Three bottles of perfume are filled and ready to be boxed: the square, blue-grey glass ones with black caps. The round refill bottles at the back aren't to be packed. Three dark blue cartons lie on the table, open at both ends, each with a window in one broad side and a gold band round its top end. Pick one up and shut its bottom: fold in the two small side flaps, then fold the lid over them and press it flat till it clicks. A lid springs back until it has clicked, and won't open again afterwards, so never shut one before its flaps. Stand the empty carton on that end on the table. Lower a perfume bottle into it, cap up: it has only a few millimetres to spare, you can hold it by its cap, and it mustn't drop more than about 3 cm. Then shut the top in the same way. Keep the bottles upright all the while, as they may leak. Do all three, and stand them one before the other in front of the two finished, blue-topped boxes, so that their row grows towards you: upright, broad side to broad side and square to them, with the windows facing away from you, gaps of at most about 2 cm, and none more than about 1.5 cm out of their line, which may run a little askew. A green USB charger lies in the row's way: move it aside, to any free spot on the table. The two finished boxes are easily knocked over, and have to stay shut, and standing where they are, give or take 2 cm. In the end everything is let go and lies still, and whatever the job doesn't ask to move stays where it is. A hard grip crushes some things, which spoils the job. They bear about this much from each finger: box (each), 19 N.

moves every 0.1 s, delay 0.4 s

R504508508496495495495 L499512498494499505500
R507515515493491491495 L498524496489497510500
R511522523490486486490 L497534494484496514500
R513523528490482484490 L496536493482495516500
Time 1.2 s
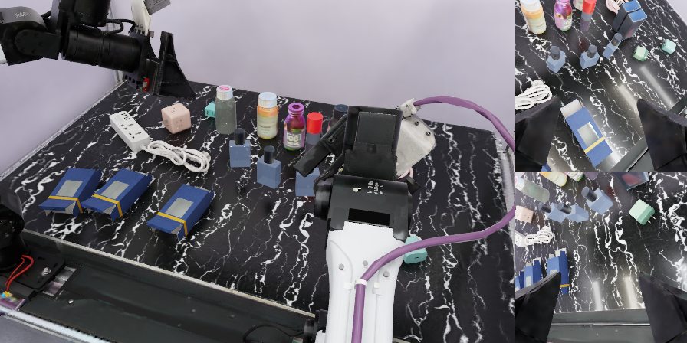C539 R532607379519548586572553455087 L465593426582540541552476418087

R513519530492479483490 L495531494483493516500
R513515531495478482491 L495528493483492515500
R513512532496476482494 L495529492484492516500
R514510534498476482500 L495531492484491517500
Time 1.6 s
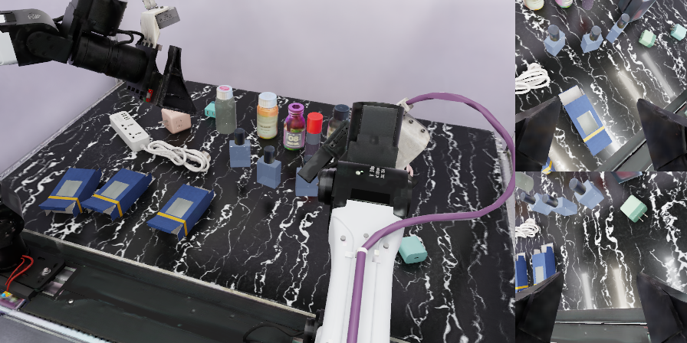C539 R534614383516558580579541454075 L464604424575555537558473423087

R516508535499475483500 L493532491484490518500
R517504538501475483500 L492533491484489519500
R517500541503474483500 L490532490485488520500
R517497543505473484500 L489532490486488521500
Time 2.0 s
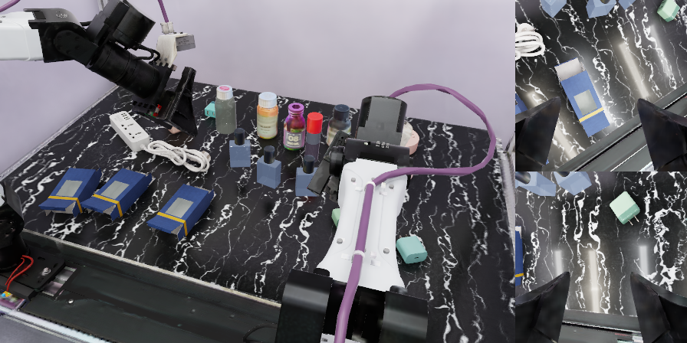C539 R538625389508569572591525466067 L462614422561573530567471432087

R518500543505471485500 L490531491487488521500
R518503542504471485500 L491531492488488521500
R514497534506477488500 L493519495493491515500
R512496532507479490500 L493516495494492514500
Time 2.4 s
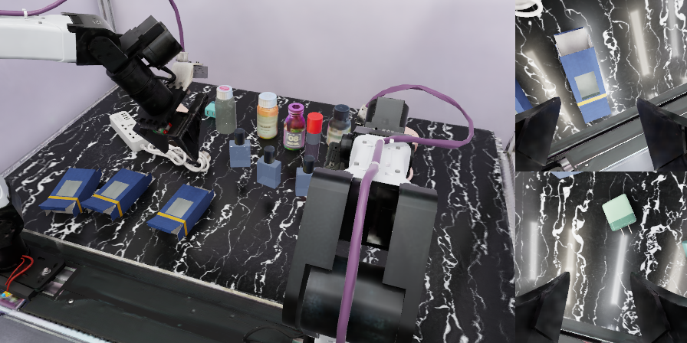C539 R541634397500575566598513486067 L460625418543588521579475444087

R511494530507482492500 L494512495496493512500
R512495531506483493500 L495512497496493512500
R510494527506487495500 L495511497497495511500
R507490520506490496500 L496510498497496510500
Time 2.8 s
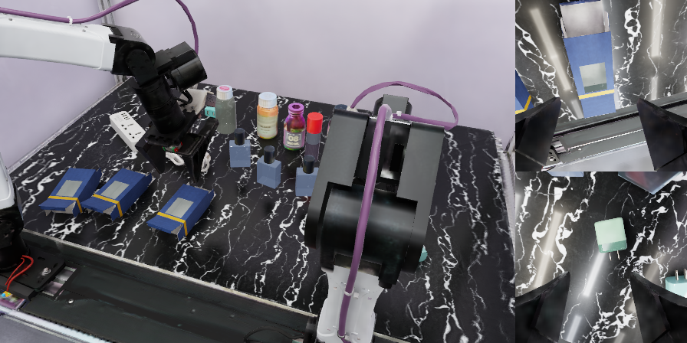C539 R545640404492578562600504507067 L459634416525596513587484453087

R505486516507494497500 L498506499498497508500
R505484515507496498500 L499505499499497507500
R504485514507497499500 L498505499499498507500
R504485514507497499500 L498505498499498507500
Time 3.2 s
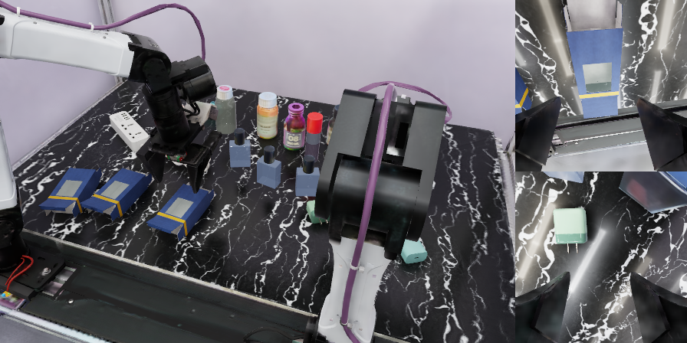C539 R547643409488579560598500519067 L458638414515599509590490458087

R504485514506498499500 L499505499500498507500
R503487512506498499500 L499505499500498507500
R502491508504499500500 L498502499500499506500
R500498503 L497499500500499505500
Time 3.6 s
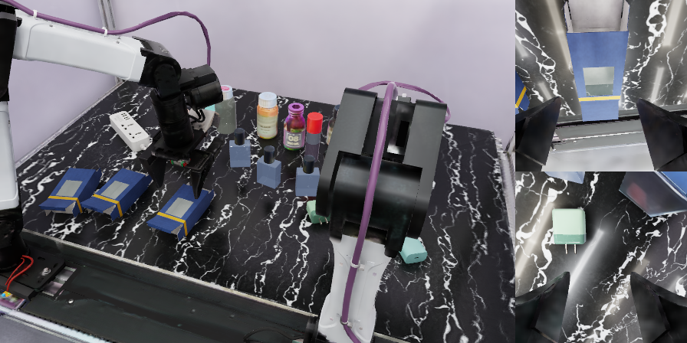C539 R547642409488579561598499521067 L459641414510599506591493460087

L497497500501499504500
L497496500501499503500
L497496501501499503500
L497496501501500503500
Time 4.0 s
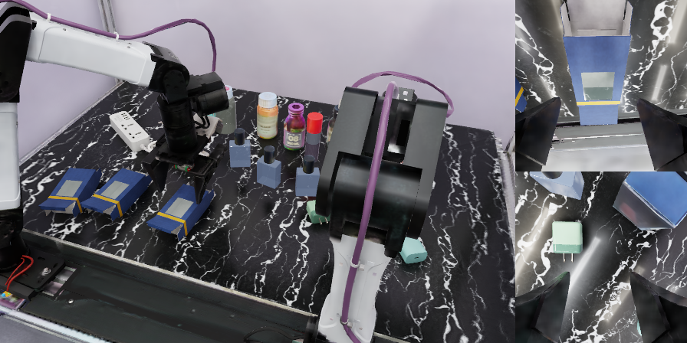C539 R548639413487575565597497522067 L459643414507600505592496461087

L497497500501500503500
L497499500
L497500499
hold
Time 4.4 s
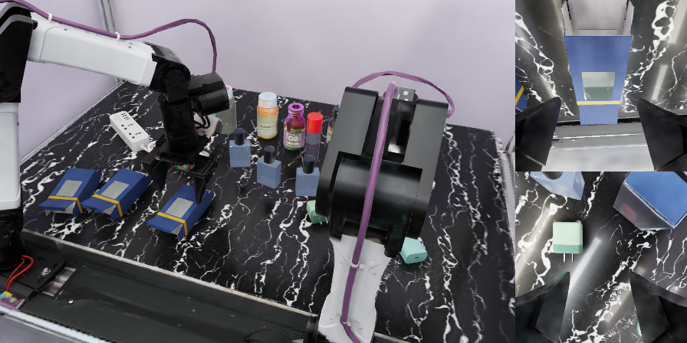C539 R548639413487575565597498522067 L459642414506600505592497461087

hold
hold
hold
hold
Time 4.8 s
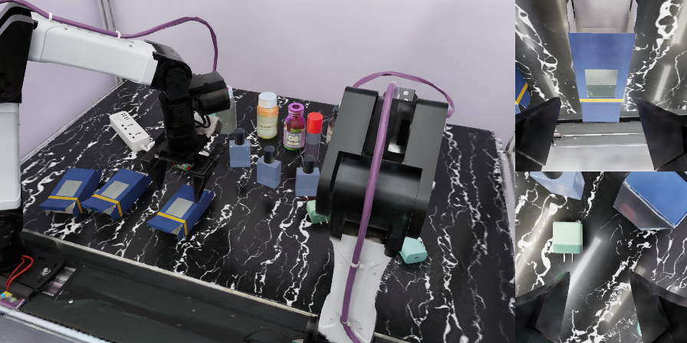C539 R548639413487575564597498522067 L458642414503600506592499461087

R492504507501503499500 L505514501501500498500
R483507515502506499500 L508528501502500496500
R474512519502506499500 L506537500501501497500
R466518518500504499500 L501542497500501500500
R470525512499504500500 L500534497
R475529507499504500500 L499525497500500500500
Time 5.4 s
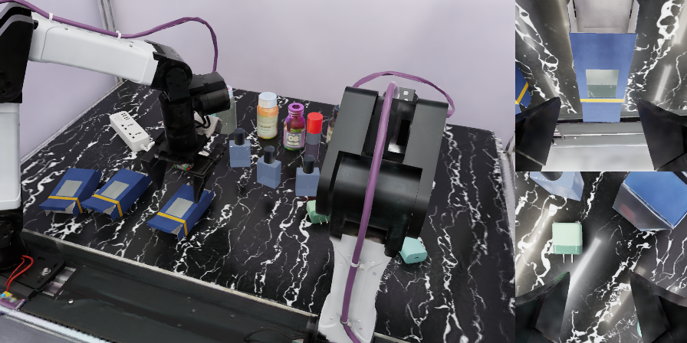C539 R548639415488574566598497521067 L459643414505600507592498461087

R486535500498504500500 L499515498500500499495
R494537496498504499500 L500510500500500499495
R500536493497504499500 L499508500500500499490
R501533491497503499500 L497507499500500500490
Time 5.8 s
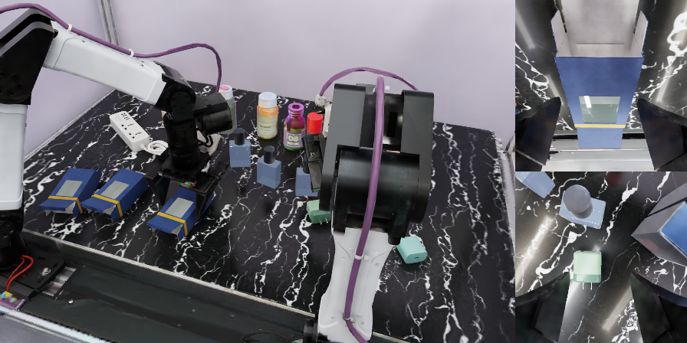C539 R536642422487573568597497522067 L458654413503600506592500461087

R500527491497502499500 L496507498500500500490
R499522491498502499500 L496507498500500501490
R499517491498502499500 L496505498500500501490
R499513491498502499500 L499502500500500500490
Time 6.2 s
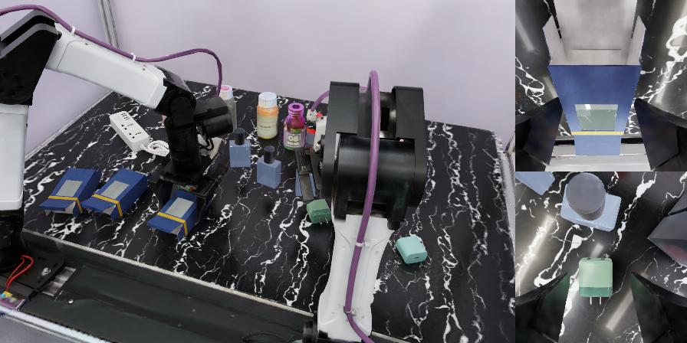C539 R535651421488574566598498521067 L459654413504600506592499461076

R499511491497502499495 L500501500500500500490
R499510491497502499495 L500500500500500500492
R499511490497502499490 L500500500500500500493
R499510490497501499490 L500500500500500500495
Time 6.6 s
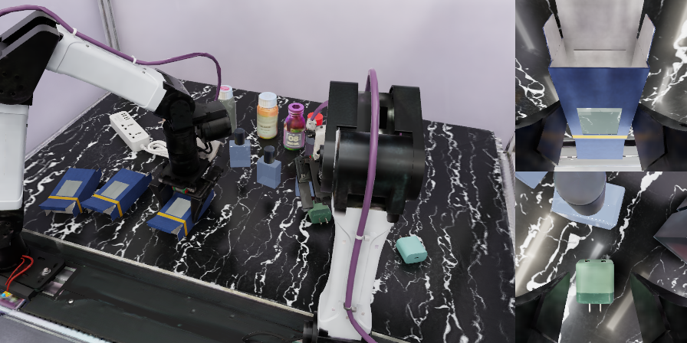C539 R535654421488574566598497521067 L458656413503600506592499461063

R499507493497501499490 L500500500500500500495
R500502498499500499490 L500500500500500500505
R500500500500500500490
R500500500500500500490
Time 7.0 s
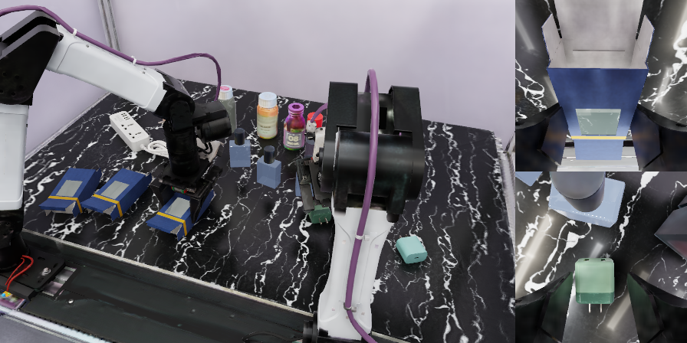C539 R535656420489575565598497519055 L458656413503600506592499461062

R500500500500500500490
R500500500500500500490
R500500500500500500490
R500500500500500500495
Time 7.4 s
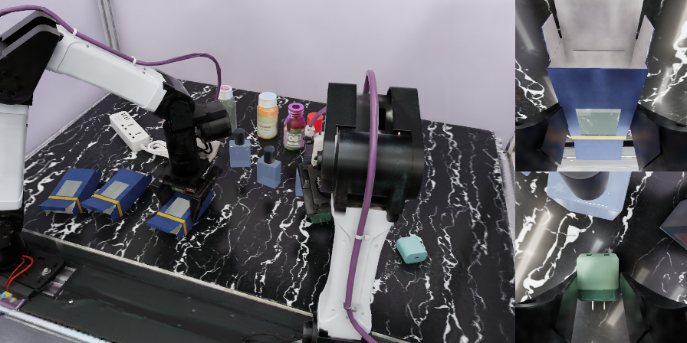C539 R535657419490576565598497519042 L458656413503600506592499461062

R500499500500500500495
R500500500500500500495 L499485500500503500500
R500500500500500500505 L498470500500505500500
L498465500500506500500
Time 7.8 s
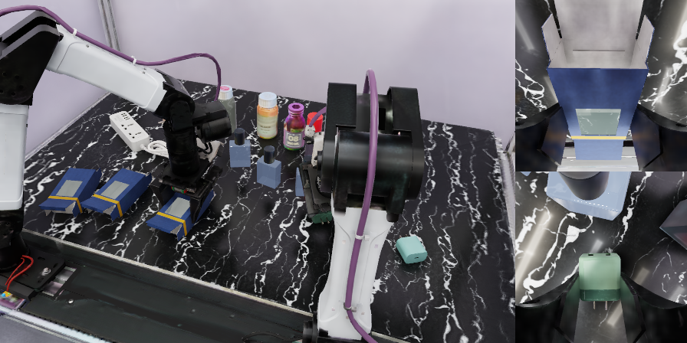C539 R535657419490576565598497519041 L458656413503600506592499461062

L500466501500513499500
L500472502500520498500
L499477503500526498500
L500480503500529498500
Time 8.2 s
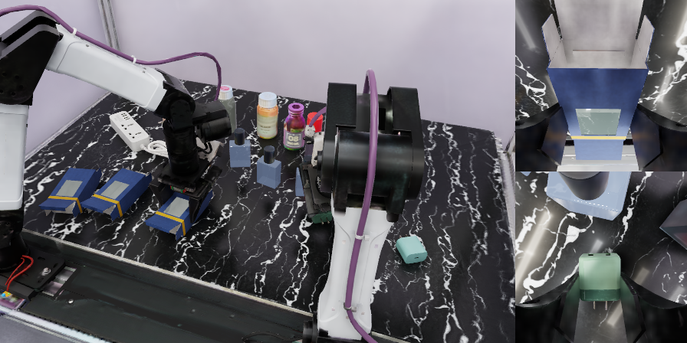C539 R535657419490576565598497519041 L458654413502600505591501460062

L503480503499530497500
L504480503499531497500
R498489496498498501500 L505481503499532496500
R496478493497495501500 L504483502499532497500
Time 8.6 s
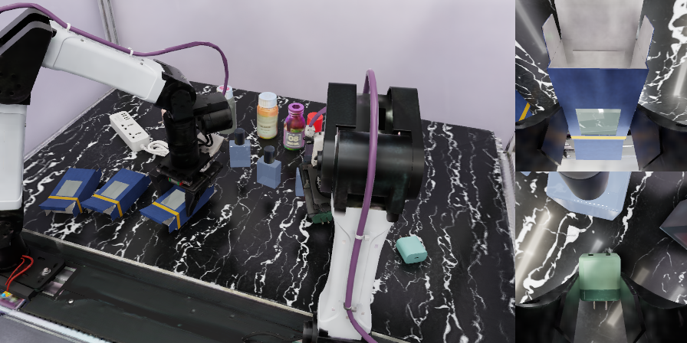C539 R535657419490576565598497519041 L456651414502600505583502444062

R503474480497494501500 L504485501498530497500
R510470470498494501500 L505485501498528496500
R515470468501493501500 L506486501498525496500
R526474474502496501500 L506487501498523496500
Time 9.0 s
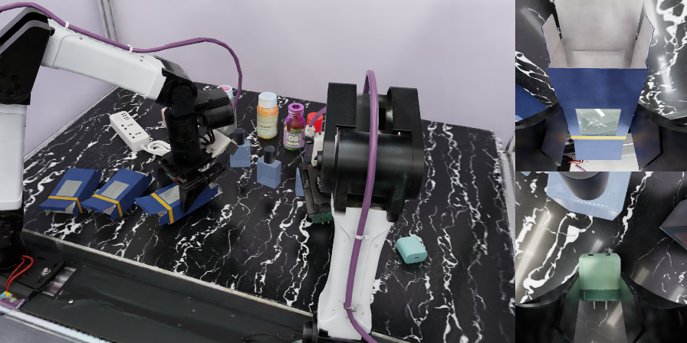C539 R535657418490576564598497519041 L455649417503600504565502424062

R532482479500497501500 L507487501498521496500
R536485486499498501500 L507488501498521496500
R529485492500497501500 L507488501498517496500
R531480503503496500500 L507489500498517496500
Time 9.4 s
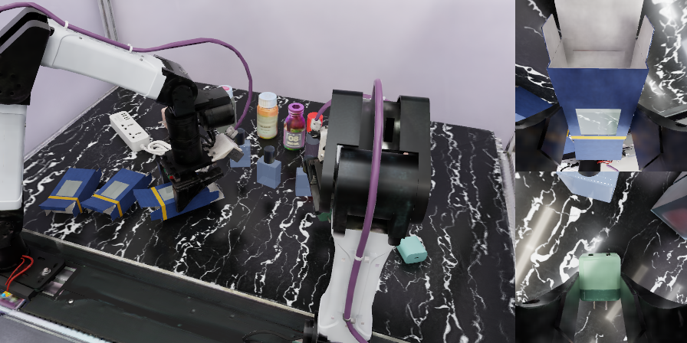C539 R539648412489576564598497521041 L455649419503600503547501412062

R534480510504495500500 L507490500498518496500
R540483511504496501500 L508491499498519496500
R533486509503496501500 L508491499498517496500
R531491511503496501500 L508492498498517496500
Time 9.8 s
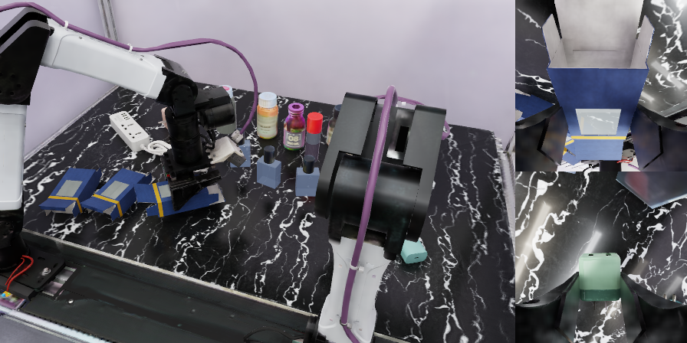C539 R550646408491577563598497518041 L455649420504600501533500406062

R531494515503495500500 L508492498498518496500
R537497520504496500500 L507493499498519496500
R533496517504497500500 L507493498498516496500
R528503519504497500500 L507495498497519496500
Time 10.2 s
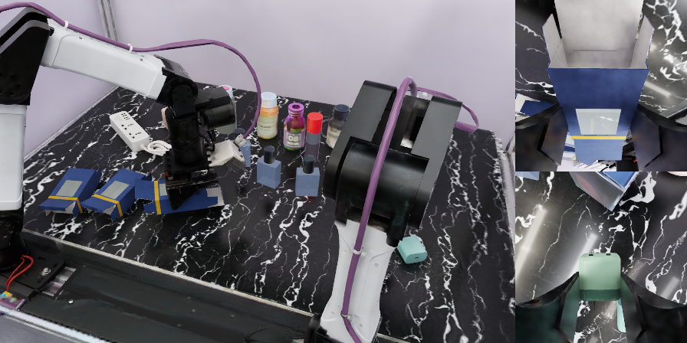C539 R562645410492577563599497517041 L455649421504600500520500402062

R522507522504496501500 L507496498497522497500
R518505521504496501500 L507496497497520497500
R515506519504497500500 L506497497497523497500
R512503517505497500500 L506499496497525497500
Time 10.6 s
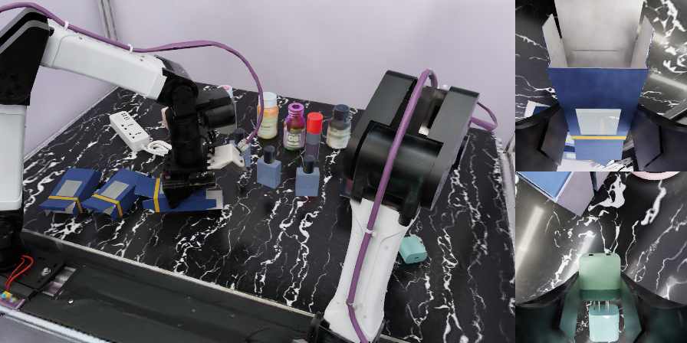C539 R572648414492577563599497516041 L455649422504600500506499400062

R510496516506497499500 L505500496497528497500
R509492515506497499500 L505501495497530498500
R507488512506497499500 L504501495497531498500
R507485511506497499500 L505500496497532497500
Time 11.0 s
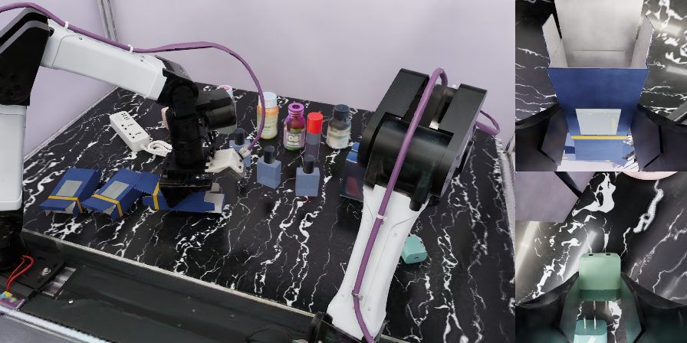C539 R575655417490579561599500517041 L456649424504600498488499401062

R506486511506497499500 L504501496496532498500
R506486510506497499500 L504501495496532497500
R505489508505498500500 L505500494496529497500
R503493504503499500500 L503501493496526498500
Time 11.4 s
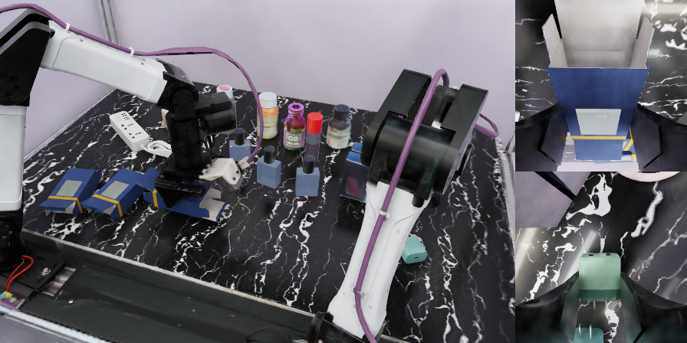C539 R575656418490579561599499517041 L457650425503600497463498407062

R502497501 L504498493496519497500
L504496494496513497500
L505499494497508496500
L507502495497505496500
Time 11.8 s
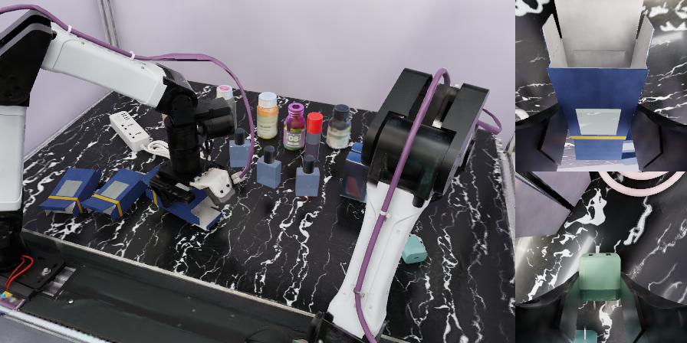C539 R577653421489576564598498519041 L457652425500600495441496419062

L507504495497504496500
L508501495497503496500
L505503494496503497500
L502505493496503498500
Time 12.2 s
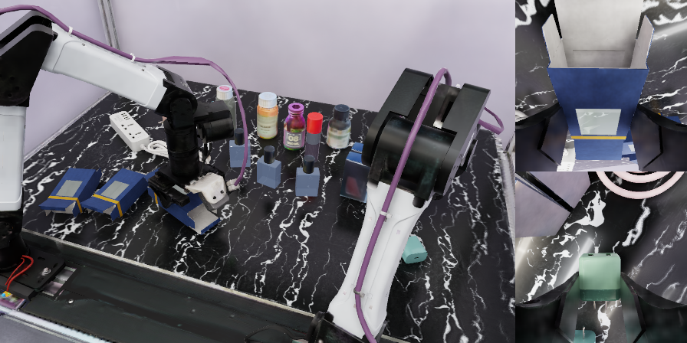C539 R577653421489576564598498520041 L458653426500600495434496425062

L500508492495503499500
L500508492495502499500
L502505493496502499500
L503503494496502499500
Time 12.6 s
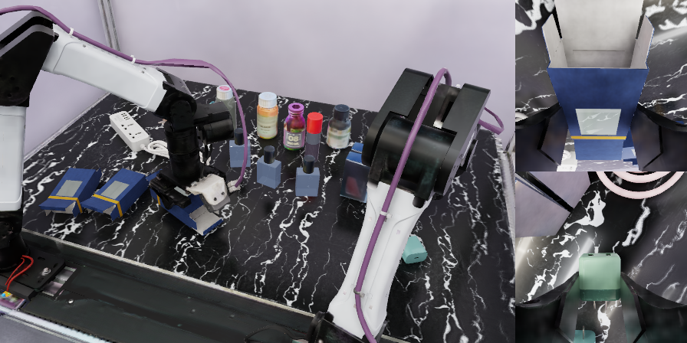C539 R577653421489576564598498520041 L459654426502600495434498425062

L503502494496502499525
L502502493496502499525
L502501493496502499520
L502501494496502499500
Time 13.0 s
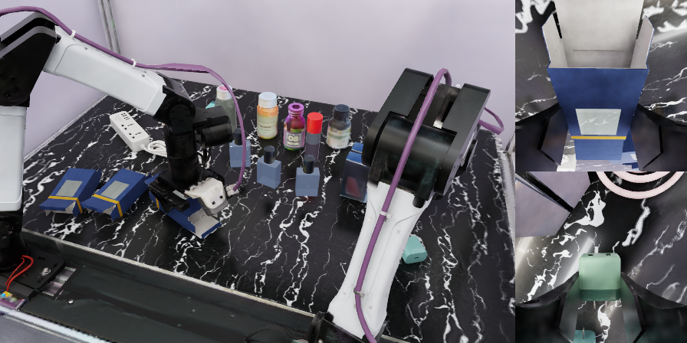C539 R577653421489576564598498520041 L458655426502600495434498425062

L501500495497502500500
L500500497
hold
hold
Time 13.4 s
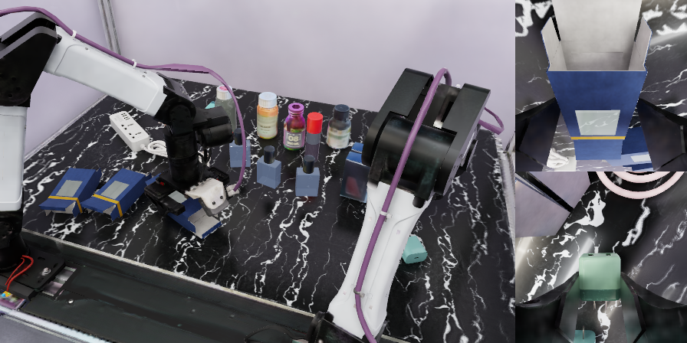C539 R577653421489576564598498520041 L459656425503600493433497425086

hold
hold
hold
hold
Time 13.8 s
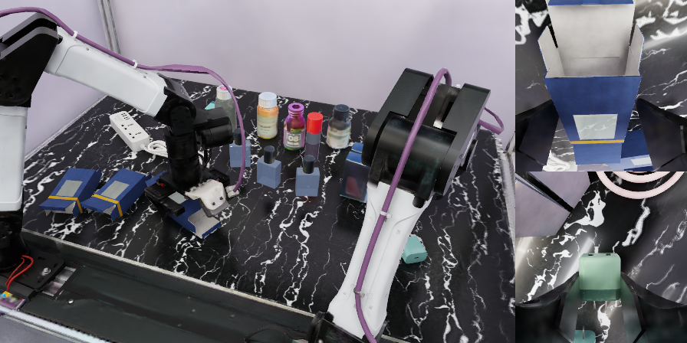C539 R577653421489576564598498520041 L459656424503600492432496426086

hold
L502499501
L502499502
L502499502
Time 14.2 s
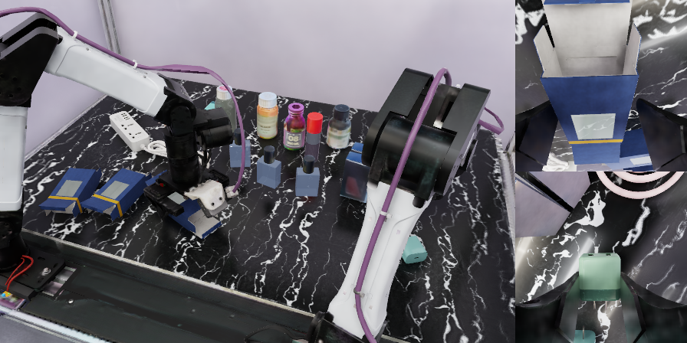C539 R577653421489576564598498520041 L458656424502600491432495427086

L502499501
hold
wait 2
L492487501501499503500
L485474500501498507500
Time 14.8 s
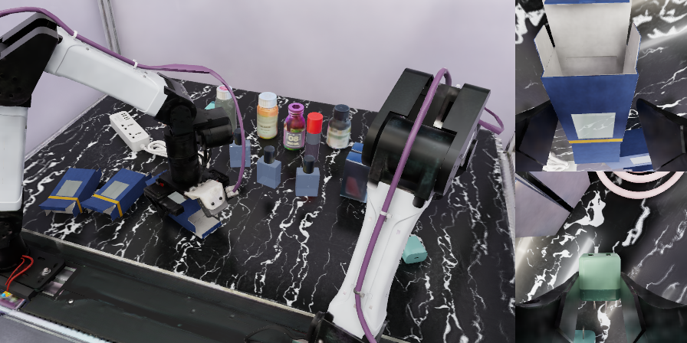C539 R577653421489576564598498520041 L459656424502600491432495427086

L483472500501498507500
L492466501504499505500
L499465501506500503500
L506462501507500501500
L505470501506499500500
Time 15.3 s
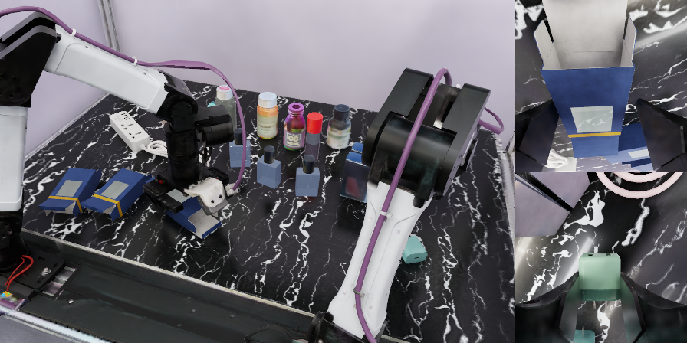C539 R577653421489576564598498519041 L458653424499600491433492427086

L497481501504476501500
L491490502502453502500
L492494502501433502500
L495497502501423502500
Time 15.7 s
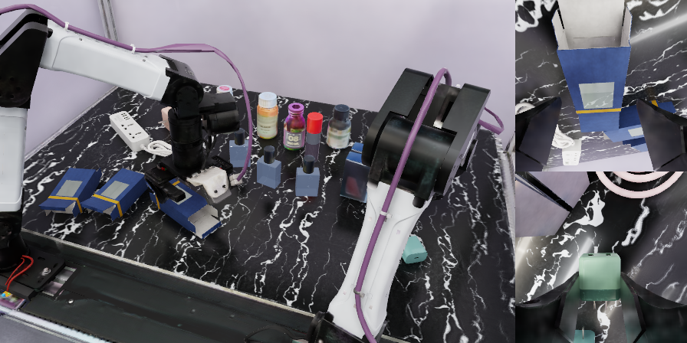C539 R577653421489576564598498519041 L462644424498600495431495428086

L493500503501417502500
L491501503500415502500
L493499501501414502500
L496499502501414501500
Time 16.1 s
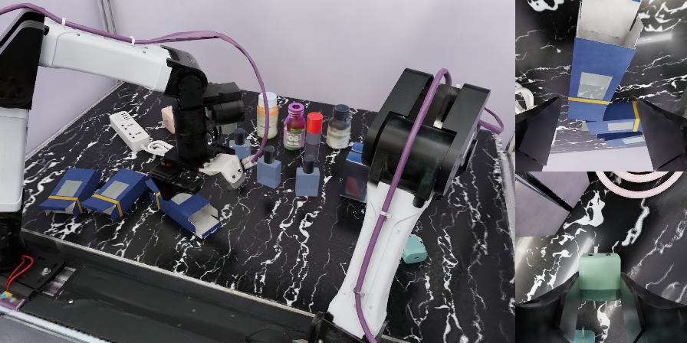C539 R577653421489576564598498519041 L460641422499600496469496405086

L498499502501413501500
L499499503501413501500
L498499503501413501500
L497499502501413501500
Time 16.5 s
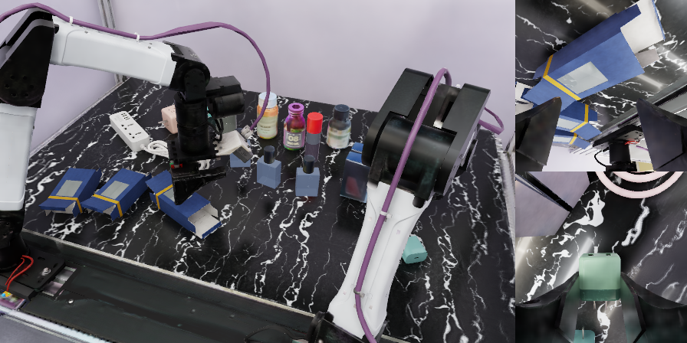C539 R577653421489576564598498519041 L457641419500600496544496410086

L497497502502413500500
L500493504504413499500
L502492507505413498500
L502494508504413498500
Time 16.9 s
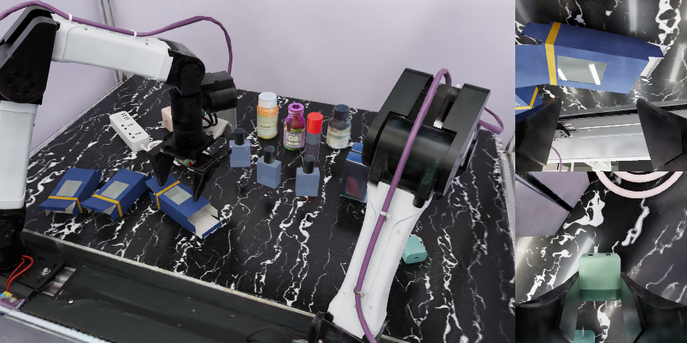C539 R577653421489576564598498519041 L458643415498600495595501468086

L497496514502435497500
L492497518500457497500
L490497520499476495500
L489498517499486495500
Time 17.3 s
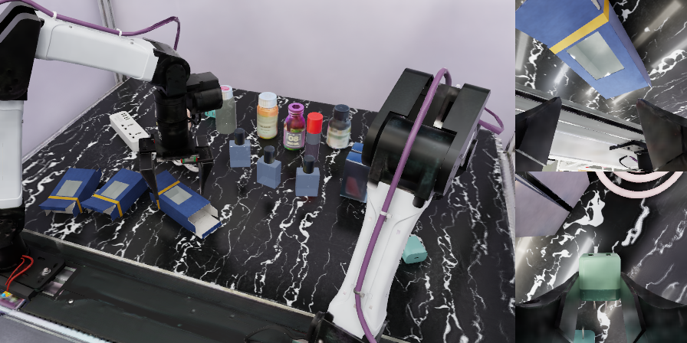C539 R577653421489576564598498519041 L461642413498600497590503543086

L489498511499492496500
L490496509499495496500
L490496509499497496500
L488497509499498496500
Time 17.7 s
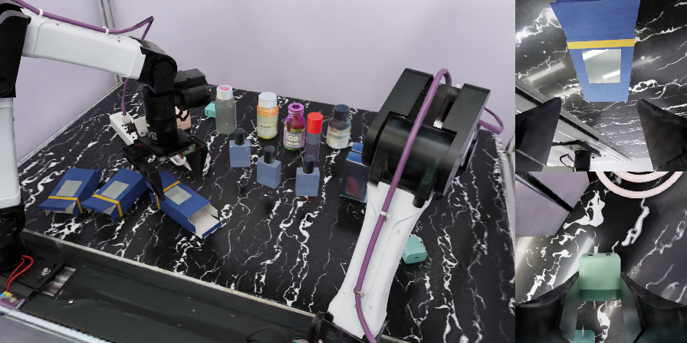C539 R577653421489576564598498519041 L461642417500600496571502570086

L489497507500499496500
L491497504501499497500
L493496503501500497500
L494496502
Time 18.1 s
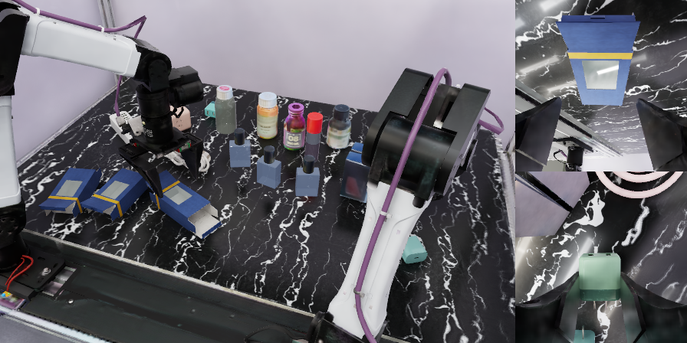C539 R577653421489576564598498519041 L459642420503600494568503573086

L494496502
L494497503
L495497503
L497498502
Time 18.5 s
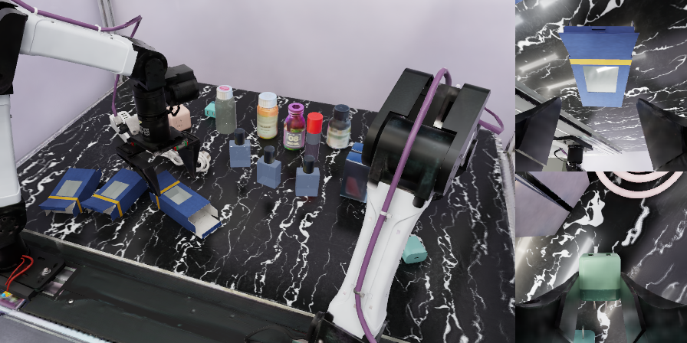C539 R577653421489576564598498519041 L459642420504600493569502573086

hold
hold
hold
hold
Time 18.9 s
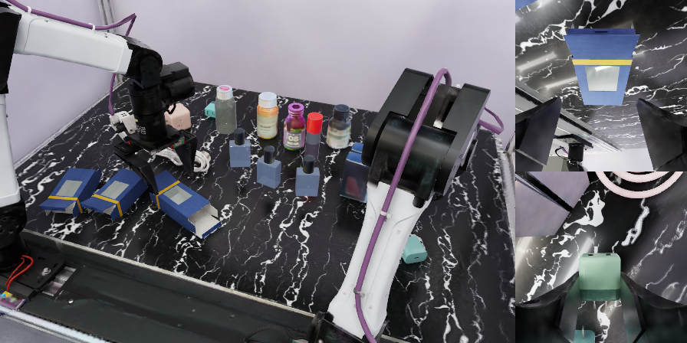C539 R577653421489576564598498519041 L457641421506600494568500573086

hold
R501504502501500500500 L500506504501499500500
R502508503501500499500 L500512508501499499500
R500513501 L499517512502499499500
R498520498499500501500 L499519515502498498500
R496521495498500502500 L499524510
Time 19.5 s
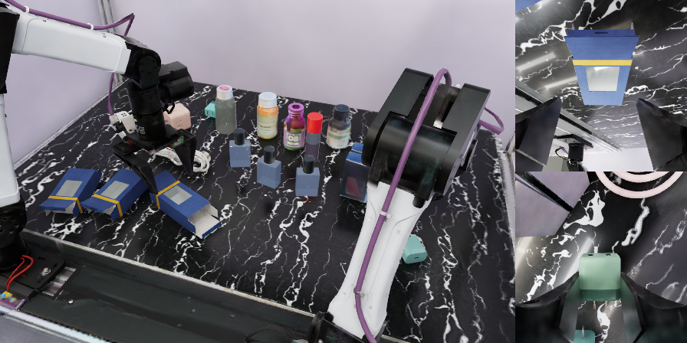C539 R577653421489576565598498519041 L457641421506600494568500573086

R496519495497500502500 L500529505500500501500
R496517495497500503526 L500531501
R496517495496500503526 L500530501498500502500
R495518494496500503520 L500525500
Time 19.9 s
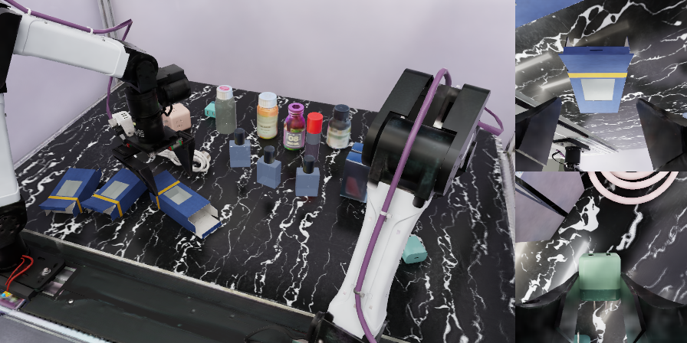C539 R578653422491574567598495519041 L456645424509600496566497575086

R495518494496500503500 L499520500499500502500
R495517494496500503500 L500514500499500502495
R495514494496500503500 L500511500499500502495
R497508496 L500509500499500502490
